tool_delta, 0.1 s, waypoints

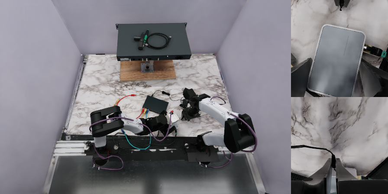R 253 897 342, 6 100 3, 28 1 -96, 7. L 148 907 307, 76 54 37, 43 2 -90, 79. Camera 933, 0 87 49, 100 0 0

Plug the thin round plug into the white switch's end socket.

R497503505499502508493 L502496503505501495480
